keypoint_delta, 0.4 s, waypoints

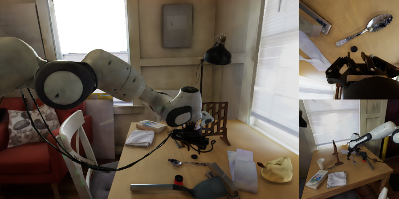R 210 417 683, 17 94 28, -84 -1 55, 49. Camera 458, -1 22 98, 100 3 0

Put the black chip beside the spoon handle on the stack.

R500527501499498501507500497
